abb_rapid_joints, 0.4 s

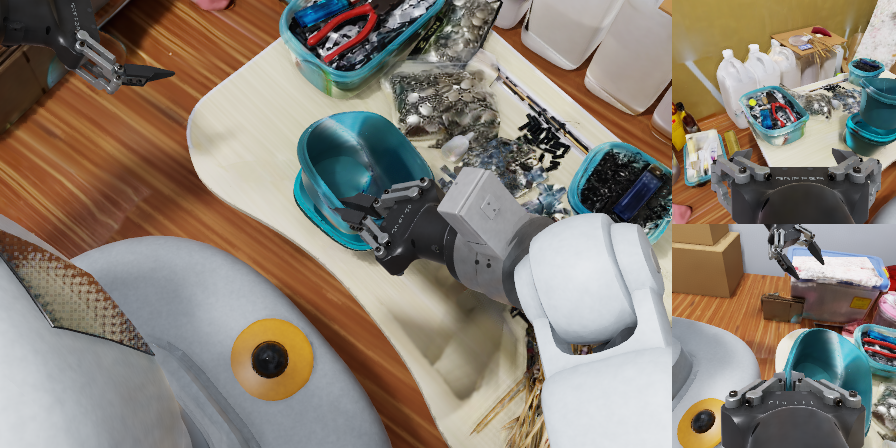R joints -13 40 -44 108 30 -18 -52, 331 35 158, -17 74 -65, 96 27 5, 7. L joints 122 -62 -70 -133 -28 27 34, 319 306 172, 75 -33 -57, -42 -91 -2, 101. Camera 126 -188 930, 23 26 -94, 75 -67 0
T_ROB_R: MoveAbsJ [-13.4,39.7,-43.7,107.8,29.7,-17.6,-52.4], vmax, fine, tool0;
T_ROB_R: g_MoveTo 7.4;
T_ROB_L: MoveAbsJ [122.0,-62.4,-69.8,-133.4,-27.8,27.2,34.0], vmax, fine, tool0;
T_ROB_L: g_MoveTo 100.8;

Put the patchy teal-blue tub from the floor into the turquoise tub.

T_ROB_R: MoveAbsJ [-13.2,39.9,-43.7,107.9,29.7,-17.4,-52.3], vmax, fine, tool0;
T_ROB_R: g_MoveTo 0.0;
T_ROB_L: MoveAbsJ [124.8,-67.1,-69.2,-136.3,-30.0,29.1,26.0], vmax, fine, tool0;
T_ROB_L: g_MoveTo 101.8;
